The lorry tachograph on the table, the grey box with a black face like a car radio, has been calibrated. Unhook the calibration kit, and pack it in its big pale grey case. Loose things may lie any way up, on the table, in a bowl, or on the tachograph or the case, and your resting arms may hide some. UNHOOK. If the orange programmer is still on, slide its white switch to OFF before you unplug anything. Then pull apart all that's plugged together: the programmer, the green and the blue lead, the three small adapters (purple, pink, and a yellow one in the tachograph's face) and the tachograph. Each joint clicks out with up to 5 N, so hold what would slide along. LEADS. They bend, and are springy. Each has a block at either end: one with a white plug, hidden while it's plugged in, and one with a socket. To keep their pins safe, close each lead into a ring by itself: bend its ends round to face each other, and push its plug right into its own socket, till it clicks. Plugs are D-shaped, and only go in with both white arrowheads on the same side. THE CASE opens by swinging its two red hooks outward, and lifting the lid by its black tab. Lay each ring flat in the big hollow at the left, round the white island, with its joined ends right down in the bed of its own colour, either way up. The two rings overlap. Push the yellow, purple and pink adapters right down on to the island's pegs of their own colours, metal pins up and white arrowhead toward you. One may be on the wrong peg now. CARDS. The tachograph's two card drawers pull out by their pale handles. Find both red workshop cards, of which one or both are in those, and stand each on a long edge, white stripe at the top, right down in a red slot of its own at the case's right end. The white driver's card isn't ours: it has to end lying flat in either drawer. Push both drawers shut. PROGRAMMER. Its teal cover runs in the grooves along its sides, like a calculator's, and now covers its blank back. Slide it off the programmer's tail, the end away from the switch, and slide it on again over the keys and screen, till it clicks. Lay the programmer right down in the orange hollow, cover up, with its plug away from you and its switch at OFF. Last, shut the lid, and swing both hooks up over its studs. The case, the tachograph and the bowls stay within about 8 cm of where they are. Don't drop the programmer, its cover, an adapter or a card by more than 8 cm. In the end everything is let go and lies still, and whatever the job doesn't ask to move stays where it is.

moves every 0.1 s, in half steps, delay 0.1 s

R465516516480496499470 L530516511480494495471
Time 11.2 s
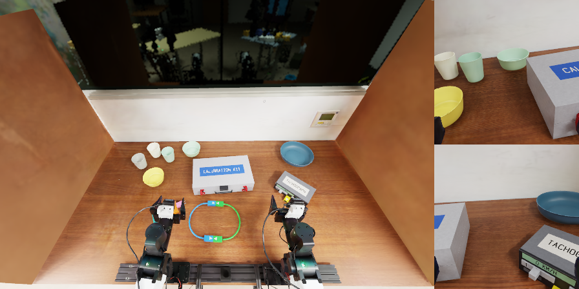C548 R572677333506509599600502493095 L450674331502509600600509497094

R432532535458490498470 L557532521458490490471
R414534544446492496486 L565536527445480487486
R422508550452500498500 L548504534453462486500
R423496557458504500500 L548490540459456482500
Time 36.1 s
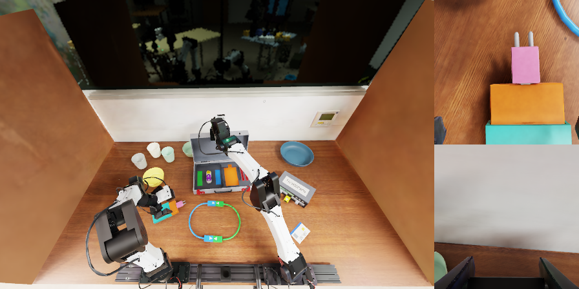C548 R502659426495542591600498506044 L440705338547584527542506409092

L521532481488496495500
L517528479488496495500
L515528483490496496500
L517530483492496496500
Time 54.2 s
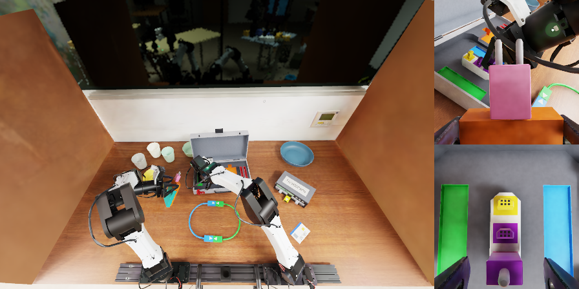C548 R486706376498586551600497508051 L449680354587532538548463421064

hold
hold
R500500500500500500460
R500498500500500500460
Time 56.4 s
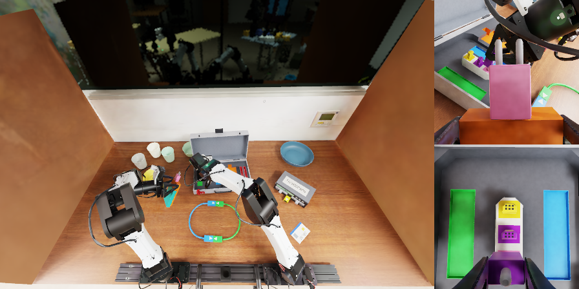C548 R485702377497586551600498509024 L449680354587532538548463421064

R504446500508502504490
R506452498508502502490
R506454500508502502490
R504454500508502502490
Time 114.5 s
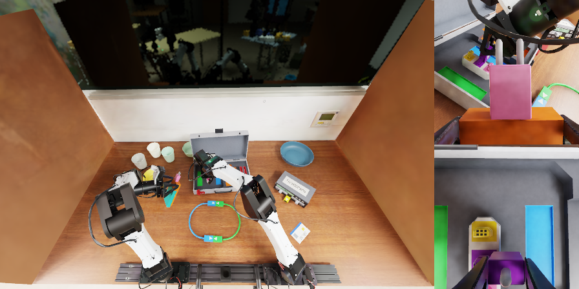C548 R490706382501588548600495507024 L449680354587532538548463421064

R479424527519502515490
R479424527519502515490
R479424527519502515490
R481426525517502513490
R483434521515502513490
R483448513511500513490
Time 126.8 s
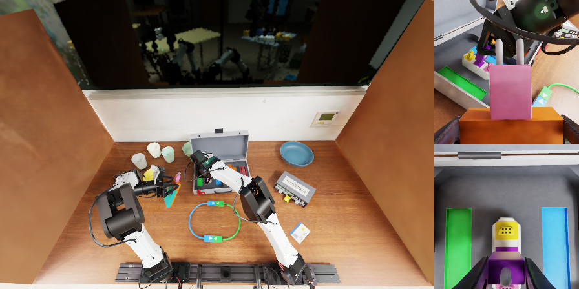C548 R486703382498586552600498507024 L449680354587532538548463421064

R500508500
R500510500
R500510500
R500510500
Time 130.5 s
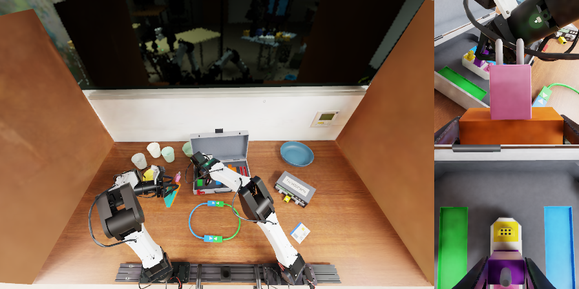C548 R486706382499586552600497507024 L449680354587532538548463421064

R504546492496500498500
R506546492494500498500
R506546492494500496500
R506546492492500496500
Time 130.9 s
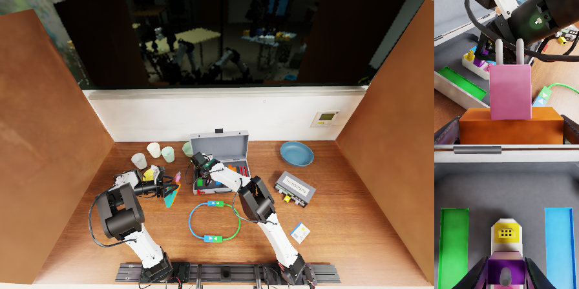C548 R486706382498585553600498507024 L449680354587532538548463421064

R506546492492500496500
R506546492492500496500
R506544492492500496500
R506544492492500496500
R506546492494500496500
R502522496498500498514
R500498500502500502514
R502494498502500500508
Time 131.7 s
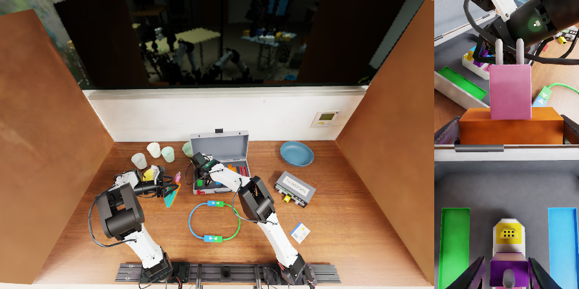C548 R485708382497585552600498508033 L449680354587532538548463421064

R502484502
R504484500
R504484502
R504484500
R504484502
R502484502
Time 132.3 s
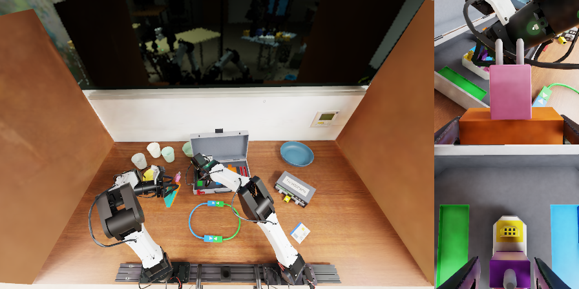C548 R485709382497586552600499508037 L449680354587532538548463421064

R502482502
R502482502
R502482502
R500482504
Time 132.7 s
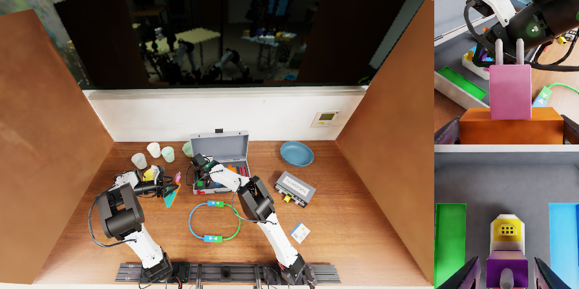C548 R486709381498586552600498508037 L449680354587532538548463421064

R498482502
R498482502
R498486502
R500492502
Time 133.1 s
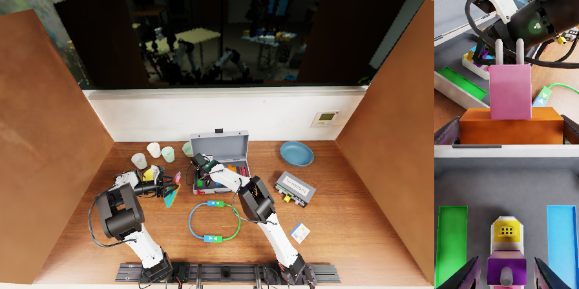C548 R485707382498585553600498507037 L449680354587532538548463421064

hold
hold
hold
R500472500 L526494499506510500490
R502442498 L554486496510520502490
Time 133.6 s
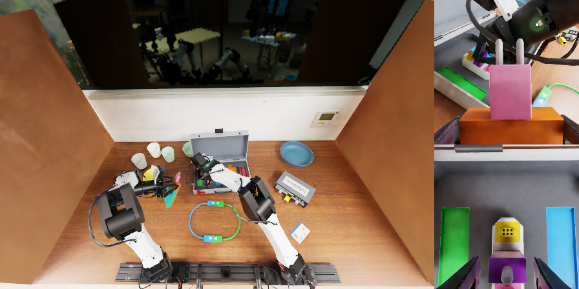C548 R486707382498585553600498507037 L449680354587532538548463421064

R515420489508486506500 L574480495516528505490
R525404483519474517500 L584474494520532505490
R552420458525456519500 L582472496522532505490
R569450439525442517500 L580468498526532505490
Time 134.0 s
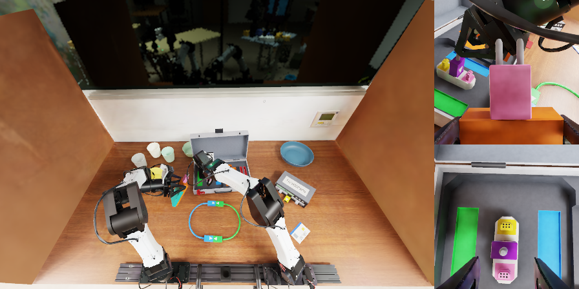C548 R487694379489579560599503515037 L461680353591532526537466413064

R587484432524434511500 L582468500528532505490
R585500428524430509500 L582468502530530505490
R574498423526426511500 L582472502530530505490
R564492419527422513500 L580472502528530505490
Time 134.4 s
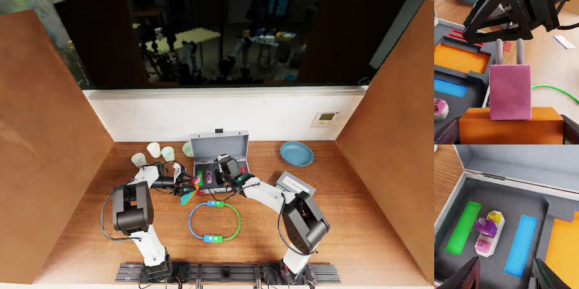C548 R502685370463563568591508542037 L475679351594532512521474406064

R558486417527418515500 L580476502526532505490
R554482412529416517500 L580482504528532507490
R550480410531414519500 L580496506528532507490
R546476404533412522500 L580510504524530507490
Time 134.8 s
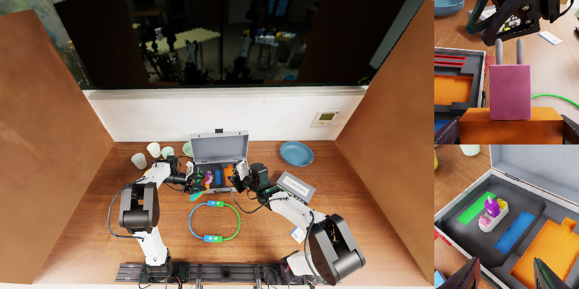C548 R517680360438548562572505569037 L489675350594533499504486401064

R536474404535410526500 L578520504520530507490
R528470403537410528500 L578522504520530509490
R485484427527430523500 L578522506522532507490
R448492458521450521500 L578524506524532507490
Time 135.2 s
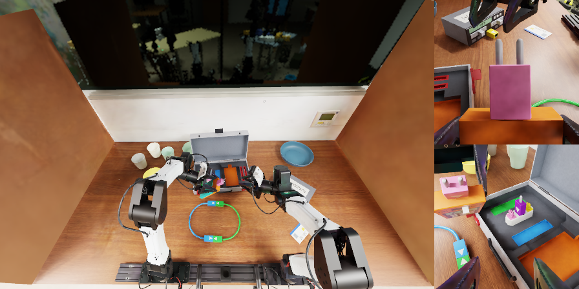C548 R526675349415532543544496590037 L502678349592536486487494401064

R455508476503470514500 L552518508520522505490
R473532479484482507500 L526512507514512505490
R491530486482490505500 L508504510510504502490
R493528486484492505500 L503502512508502502490
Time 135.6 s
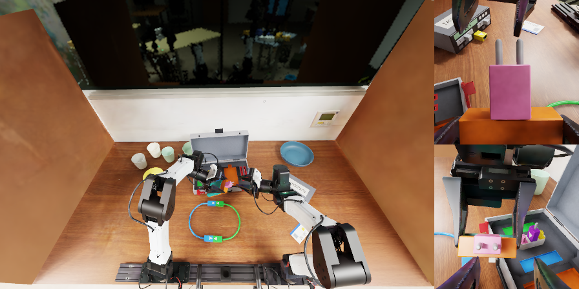C548 R522672347409523535532486594037 L510680348589539478476500403064

R493528488484492505500 L504502510508502500490
R493528488484492505500 L504502510508502500490
R494520490486492505500 L504502508
R496510492492496504500 L502502506
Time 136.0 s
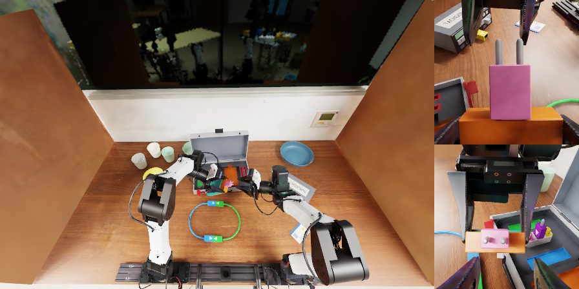C548 R521674346408523532530491595037 L510680348589540478476502403064

R498504496 L502502504
hold
hold
hold
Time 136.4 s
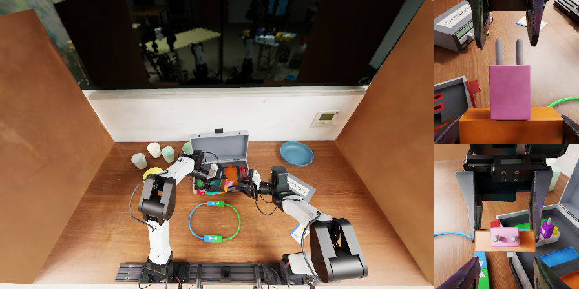C548 R521675345407523530529494596037 L510680349589540479475503403064

hold
R492500502502500498512
R482500503502500498512
R478500505502500498506
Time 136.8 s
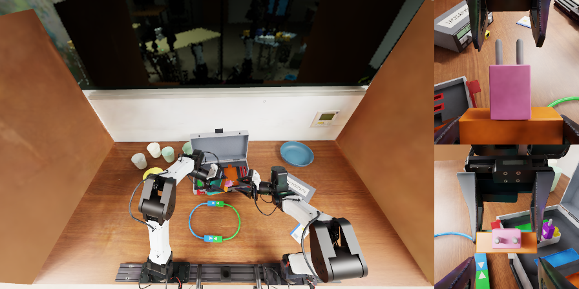C548 R520675345407522529528494596045 L510680349589540479475503403064

R480504509
R489504512498506498500
R491506514498506498500
R491506514498508498500
